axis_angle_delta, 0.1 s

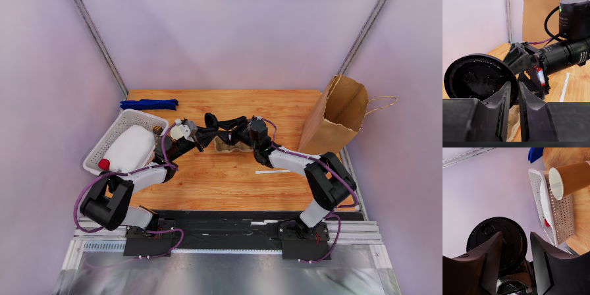R 356 37 220, 65 74 -19, -31 3 -95, 41. L 313 48 256, 50 -84 21, -86 -51 -4, 11. Camera -172 12 954, 51 1 -86, 1 -100 -1

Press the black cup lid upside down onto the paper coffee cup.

right position: 0.5 -1.1 0.5; rotation: 0.91 -0.40 0.08 1.0; gripper: 8.1
left position: -0.2 -0.3 -1.4; rotation: 0.27 0.92 -0.28 3.2; gripper: 0.4
